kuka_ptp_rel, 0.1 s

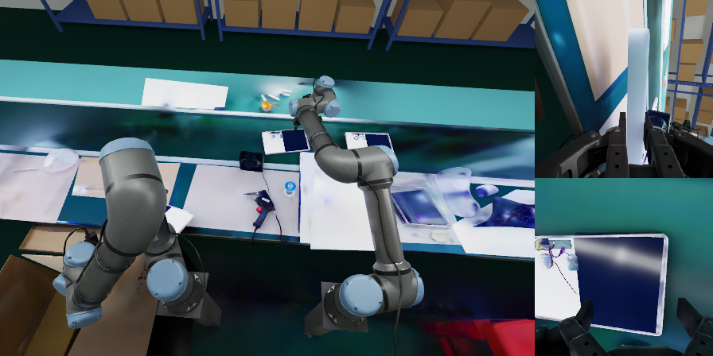R joints -75 -151 -38 -80 103 2, 850 -150 62, -5 23 -97, 20 -95 -23, 88. L joints 30 -81 -147 -101 53 68, 220 507 106, 87 -29 -40, 39 -10 92, 18. Camera -186 -10 1079, 57 2 -82, 7 -100 2

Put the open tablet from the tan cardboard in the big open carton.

L: PTP_REL {A1 0.13, A2 0.91, A3 0.60, A4 -1.56, A5 0.13, A6 0.09}
L: GRIP(0.2)
